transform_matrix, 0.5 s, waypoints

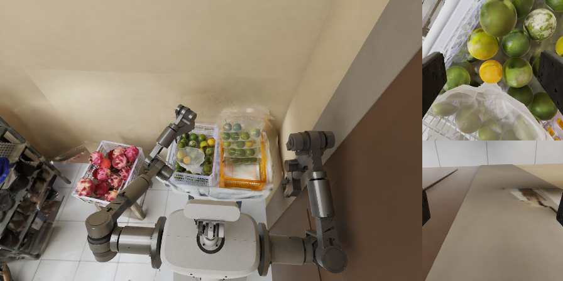R 417 -437 140, 4 -1 -100, 100 -3 4, 94. L 680 227 223, 9 8 -99, 56 -82 -1, 67. Camera -172 -4 1447, 57 3 -82, 6 -100 1
right matrix: 0.031 0.999 0.037 0.417 0.999 -0.031 -0.008 -0.437 -0.007 0.037 -0.999 0.140; gripper: 0.094
left matrix: 0.820 0.565 0.095 0.680 0.559 -0.825 0.082 0.227 0.125 -0.014 -0.992 0.223; gripper: 0.067

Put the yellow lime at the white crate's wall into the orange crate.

right matrix: 0.031 0.999 0.038 0.417 0.999 -0.031 -0.008 -0.437 -0.007 0.038 -0.999 0.140
left matrix: 0.824 0.564 0.051 0.678 0.562 -0.826 0.042 0.233 0.065 -0.006 -0.998 0.085; gripper: 0.066
